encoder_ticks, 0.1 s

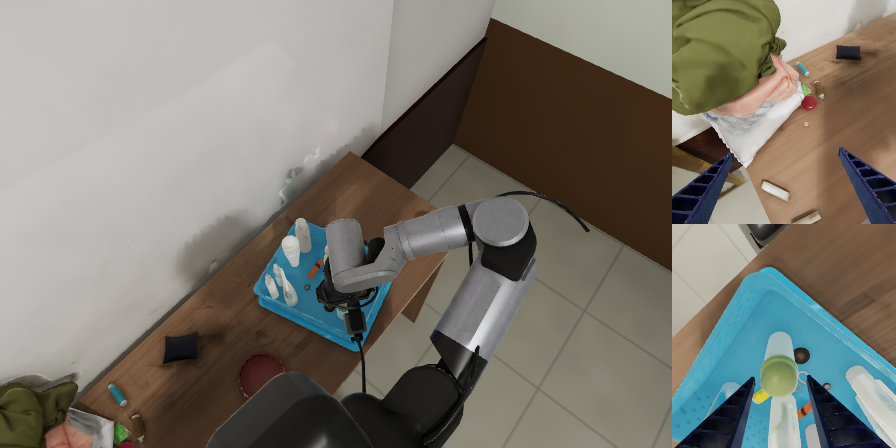R joints -98 -102 95 -134 87 -69 -3, 274 -305 92, 1 0 -100, 53 85 0, 53. L joints 65 51 68 -131 125 53 137, 245 402 204, 73 -35 -59, -43 -90 0, 103. Camera 25 -61 1063, 37 -34 -87, -70 -71 -2
928,892,3127,520,3041,1268,2014,53,2785,2631,2826,562,3476,2648,3610,103

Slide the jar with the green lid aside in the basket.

938,900,3136,521,3054,1279,2020,54,2785,2631,2826,562,3476,2648,3610,103
